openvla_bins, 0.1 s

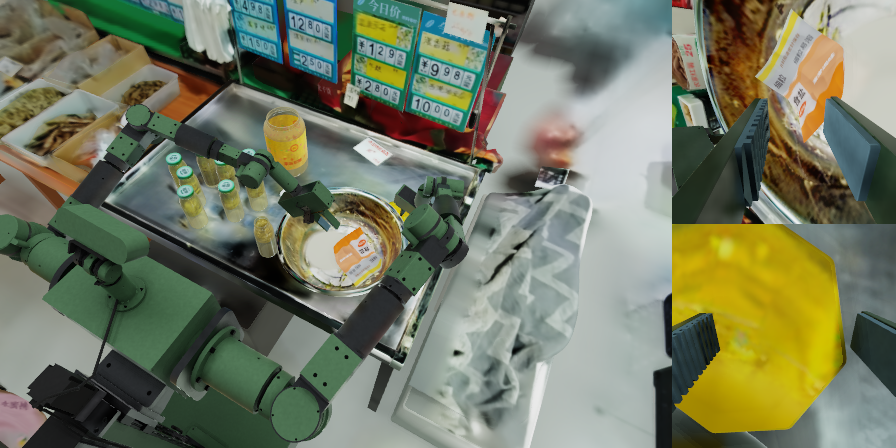R 258 -13 1303, 6 31 95, 76 60 -24, 83. L -15 3 1170, 61 62 50, -71 15 69, 34. Camera 1109, 0 -59 -81

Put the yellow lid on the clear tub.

128 128 128 128 128 128 249 128 129 129 128 128 128 99
